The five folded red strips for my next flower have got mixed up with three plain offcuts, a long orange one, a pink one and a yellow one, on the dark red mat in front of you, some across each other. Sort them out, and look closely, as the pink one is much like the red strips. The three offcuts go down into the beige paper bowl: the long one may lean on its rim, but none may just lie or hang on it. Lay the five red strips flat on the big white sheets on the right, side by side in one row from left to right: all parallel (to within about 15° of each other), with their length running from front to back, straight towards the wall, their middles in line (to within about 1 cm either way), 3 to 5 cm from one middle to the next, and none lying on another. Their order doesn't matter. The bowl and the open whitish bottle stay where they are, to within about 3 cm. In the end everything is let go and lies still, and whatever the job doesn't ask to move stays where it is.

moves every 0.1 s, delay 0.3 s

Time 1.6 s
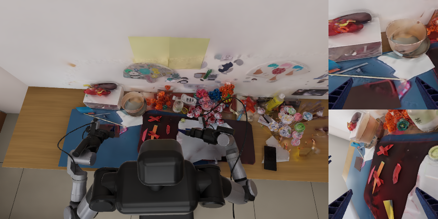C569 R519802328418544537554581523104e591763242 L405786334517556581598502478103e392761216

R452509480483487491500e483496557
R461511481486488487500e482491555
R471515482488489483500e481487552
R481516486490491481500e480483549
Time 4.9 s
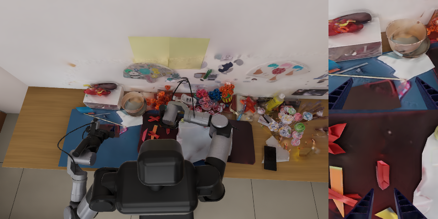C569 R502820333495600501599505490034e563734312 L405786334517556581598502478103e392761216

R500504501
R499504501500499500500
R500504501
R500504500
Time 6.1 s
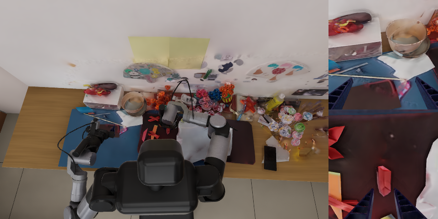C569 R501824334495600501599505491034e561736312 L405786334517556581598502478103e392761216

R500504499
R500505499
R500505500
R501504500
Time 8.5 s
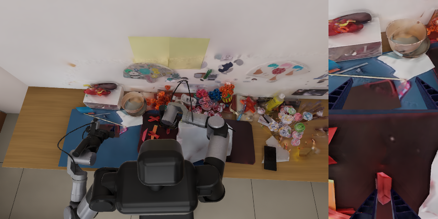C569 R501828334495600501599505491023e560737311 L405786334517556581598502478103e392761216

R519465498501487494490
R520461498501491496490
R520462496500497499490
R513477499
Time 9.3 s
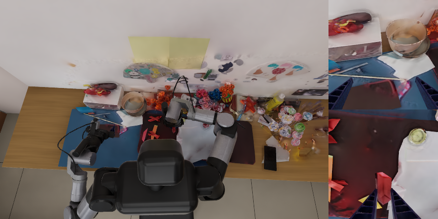C569 R510810332501600500600499502023e568727312 L405786334517556581598502478103e392761216

R506502500e507502497
R523510500499501503490e525506489
R548520497498502505490e546510476
R571526493499503504490e560510463
R585527485499503502490e563505453
R590523477500501499490e558496448
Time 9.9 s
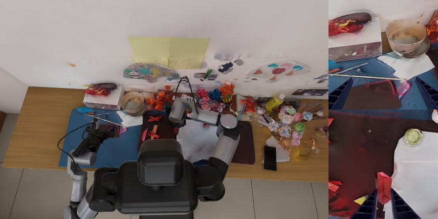C569 R517813332497600499600503503023e574728308 L405786334517556581598502478103e392761216

R585516474501499496490e547488450
R569509474500498496490e533485459
R543504482500499497490e519489474
R517502492e507495489
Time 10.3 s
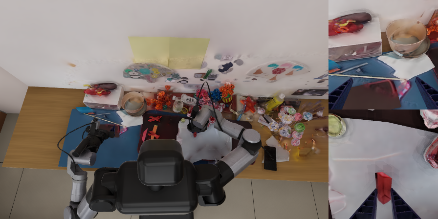C569 R551822325497600500600503501023e597728290 L405786334517556581598502478103e392761216

R502501498
hold
hold
hold
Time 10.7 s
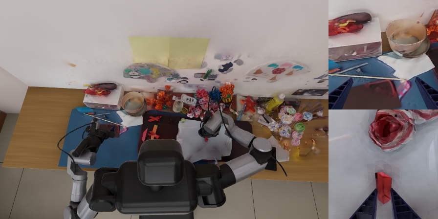C569 R566824319500600500600500502023e604725280 L405786334517556581598502478103e392761216

R500505499
R500509498500499500490
R500510497
R500508498
R500505500500500500514
R500502500500500500509
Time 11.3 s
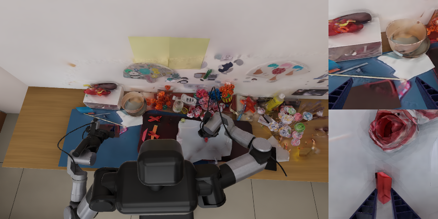C569 R566826319500600500600500503023e604725280 L405786334517556581598502478103e392761216

R500501500500500500506
hold
hold
hold
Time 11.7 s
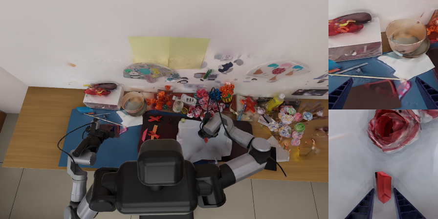C569 R566827319500600500600500503032e604726280 L405786334517556581598502478103e392761216

R500495499
R500490499
R488470501500493500495
R474453503500486500495
R479467506501490501500
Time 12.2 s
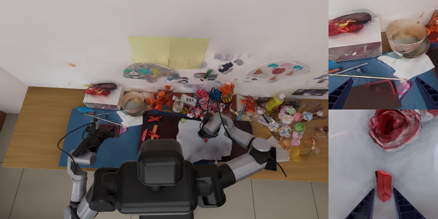C569 R566826318500600500600500504032e604726281 L405786334517556581598502478103e392761216

R493489504501497500500
hold
hold
hold
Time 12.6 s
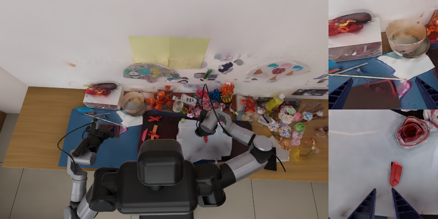C569 R559814319500600500599500515027e603722283 L405786334517556581598502478103e392761216

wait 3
R496501501500499501500e499501501
R485504505500498502500e494506507
R470509511500496504500e486514516
R455512515500494505500e478519524
R443513516500491506500e469521531
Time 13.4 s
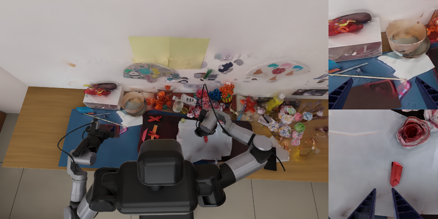C569 R558814320499600500599501516027e602723284 L405786334517556581598502478103e392761216

R433513515500488506500e460521535
R426512513501486504500e450519536
R422510510501485503500e442515536
R422508505502483501500e436510532
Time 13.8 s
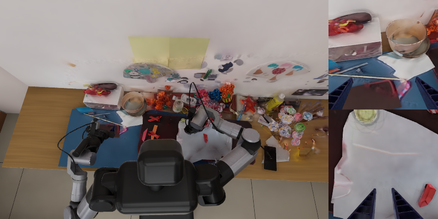C569 R538819326492600499596508527027e592730295 L405786334517556581598502478103e392761216

R425506502503483499500e433505526
R430504497504482498500e433500520
R440503496506483497500e438496513
R449502495506485497500e445495506
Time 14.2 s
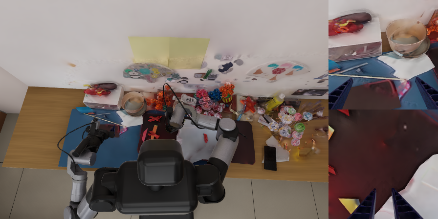C569 R506823329489599499587510548027e569736309 L405786334517556581598502478103e392761216

R459501494506488497500e453495502
R471500496505491497500e465495500
R484500498503495498500e479497499
R495500501e492499500
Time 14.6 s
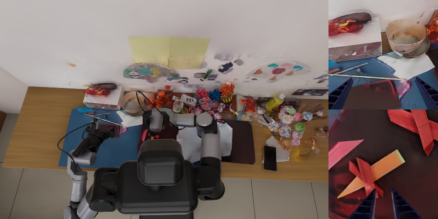C569 R481824327492600504573503568027e545735314 L405786334517556581598502478103e392761216

hold
hold
hold
hold
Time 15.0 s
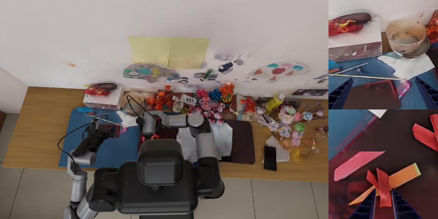C569 R475824326494600507569499573027e537734314 L405786334517556581598502478103e392761216

R500501500500499500500
R501503500500498500500
R501503499500497500500
R501503498
R501503498
R500504499
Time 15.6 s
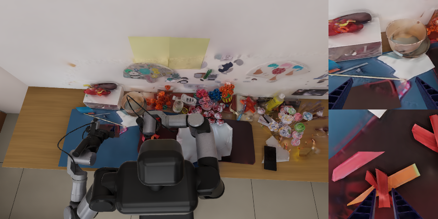C569 R476825327495600507568498574027e537734314 L405786334517556581598502478103e392761216

R500504499
R500504499
R500504498
R500504498
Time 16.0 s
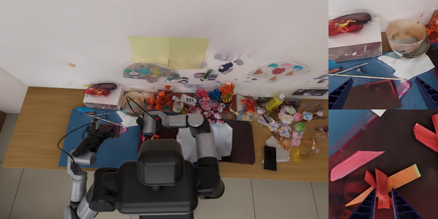C569 R476826327495600507567498574027e537734314 L405786334517556581598502478103e392761216

R500505498
R500505499
R500500500
hold
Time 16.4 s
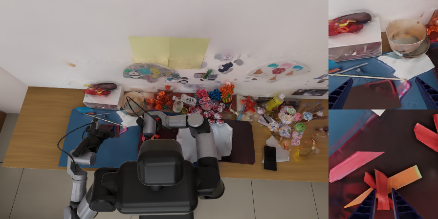C569 R476827327494600507567498574027e537735314 L405786334517556581598502478103e392761216

R500500500
hold
R500500500500500500492
R500501500500500500492
R501501500500500500484
R501501500500500500488
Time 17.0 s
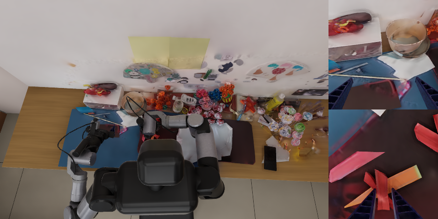C569 R476826327495600507567498575026e537735314 L405786334517556581598502478103e392761216

R501495500500500500489
R501489500500500500489
R512469499500507500489
R523453498500514501490
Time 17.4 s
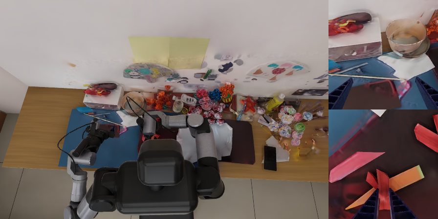C569 R476826327494600507567498574018e537735314 L405786334517556581598502478103e392761216

R515468500501508501490
R502489499
R498499498
hold
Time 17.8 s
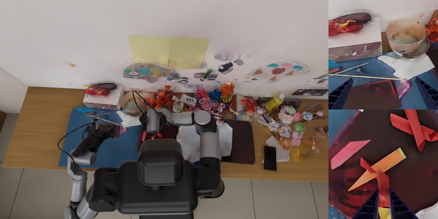C569 R482815327496600508575498566018e544729316 L405786334517556581598502478103e392761216

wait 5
R503501501499502501490e505502500
R512503502497506503490e518507498
R527508504496512505490e537514494
R541512506495517506490e553519488
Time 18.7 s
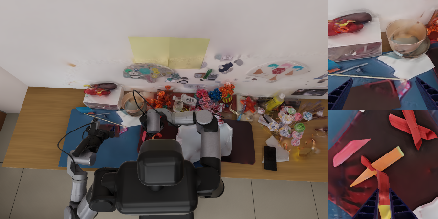C569 R482813326495600508575498566018e546728316 L405786334517556581598502478103e392761216

R555514504495520506490e564521479
R568516503496523505490e570519469
R580516499497524502490e571513460
R586514494499523499490e567505454
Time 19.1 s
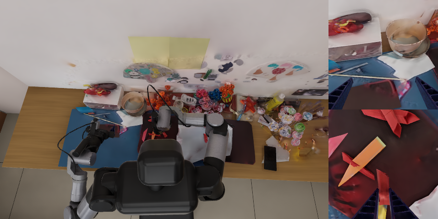C569 R495816328489599504586507551018e561733312 L405786334517556581598502478103e392761216

R587510489500520497490e560496452
R582506484501517495490e550489453
R572502483501514493490e538486459
R554500484501509494490e526486469
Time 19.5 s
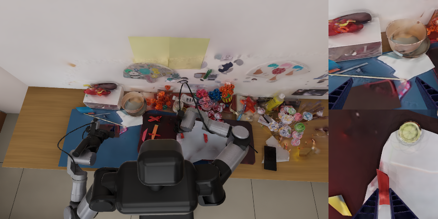C569 R528822327489599506597509521018e588737296 L405786334517556581598502478103e392761216

R533499490501505496490e515490481
R513500495e506496492
R502500498
hold
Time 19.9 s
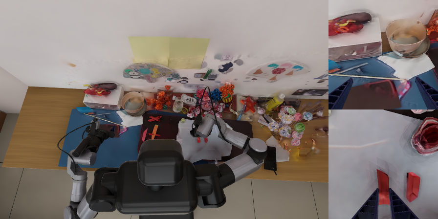C569 R554823321499600509600501504018e602732281 L405786334517556581598502478103e392761216

hold
hold
hold
R502506500
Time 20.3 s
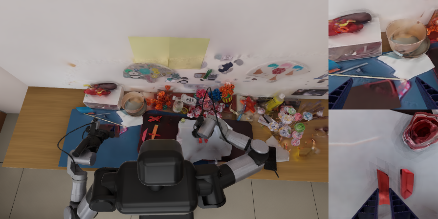C569 R555823320500600509600500503018e603732280 L405786334517556581598502478103e392761216

R502511500
R501513499
R500511499
R500506499499500500514
R500503498499500500507
hold
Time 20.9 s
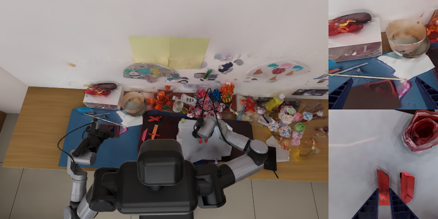C569 R556826320500600509600500503018e603733279 L405786334517556581598502478103e392761216

hold
hold
hold
hold
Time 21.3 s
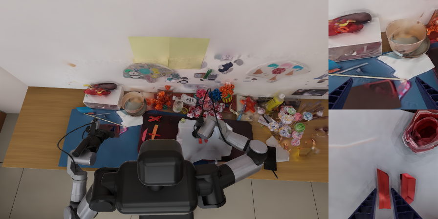C569 R556827320500600509600500503025e602734279 L405786334517556581598502478103e392761216

R500495500
R500489500
R489469507501493501500
R477453512502486501500
R482467512503490501500
R493489506502497500500
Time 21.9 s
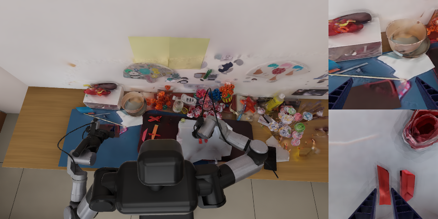C569 R555824319500600507600500504025e602733280 L405786334517556581598502478103e392761216

hold
hold
hold
hold
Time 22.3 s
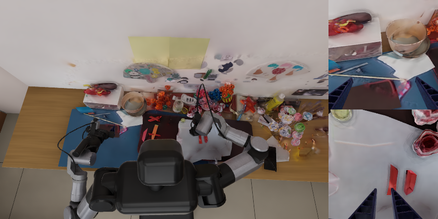C569 R550814322498600509599500514025e601729283 L405786334517556581598502478103e392761216

R497500502500499501500e499500502
R490503506499498502500e495504506
R479508512498496504500e487510514
R469511518498493505500e480514520
R460513522498491506500e473515526
R451514524498489506500e465514530
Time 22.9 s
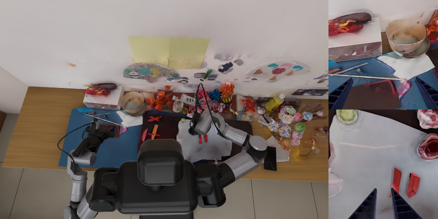C569 R547815324496600508598503517025e599731286 L405786334517556581598502478103e392761216

R446514525498487505500e458512533
R442513524498484504500e451509533
R440511524500483503500e445504532
R440508523501483501500e442500528
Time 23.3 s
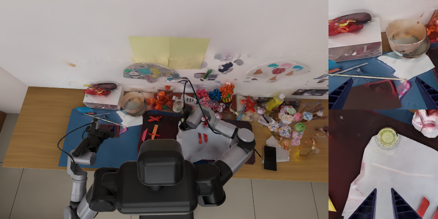C569 R529820333487599504594511532025e588736296 L405786334517556581598502478103e392761216

R443506522503482499500e439495524
R447503521504482499500e440492518
R452500519505483497500e443489512
R458498518506485496500e447488507
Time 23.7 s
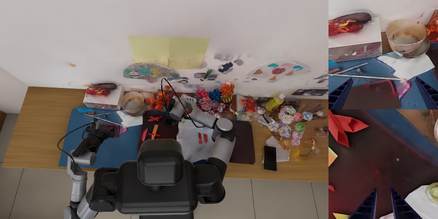C569 R504825342483598500582515555025e565738309 L405786334517556581598502478103e392761216

R464496517507487497500e454488503
R473495516507490497500e464490500
R481495512505492497500e473492499
R488497507503495498500e483495499
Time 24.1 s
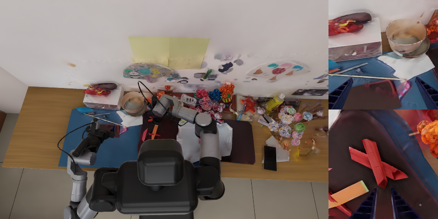C569 R485825350486599503566507575025e543735315 L405786334517556581598502478103e392761216

R497498504e495498500
hold
hold
hold
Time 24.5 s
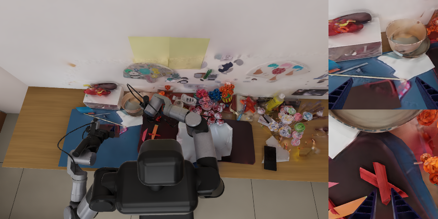C569 R478823354489599508558500581025e533732315 L405786334517556581598502478103e392761216

hold
R500501500500502501500
R500503500
R500504499500502500500
R500504499500503500500
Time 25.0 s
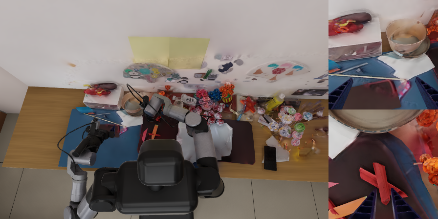C569 R478823354489599508559500581025e533732315 L405786334517556581598502478103e392761216

R500503498
R500503499
R500504500
R500505500
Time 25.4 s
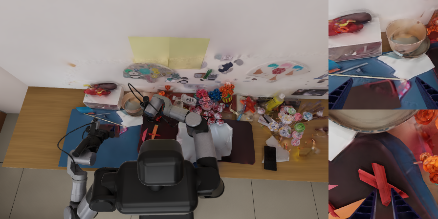C569 R478824354489599508561500579025e533732315 L405786334517556581598502478103e392761216

R500504499
R500504499
R500504500
R499504499
